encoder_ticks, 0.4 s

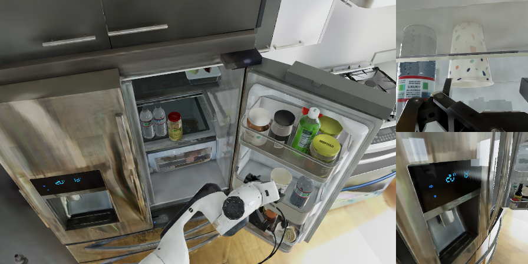R joints -72 -49 23 -144 32 150 -17, 344 -354 230, 52 -64 -57, 78 62 1, 88. Camera -257 52 1235, 67 -13 -73, -20 -98 0
1226,1489,2305,412,2407,3760,1855,88

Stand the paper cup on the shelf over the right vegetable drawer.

1184,1467,2333,410,2388,3744,1898,88
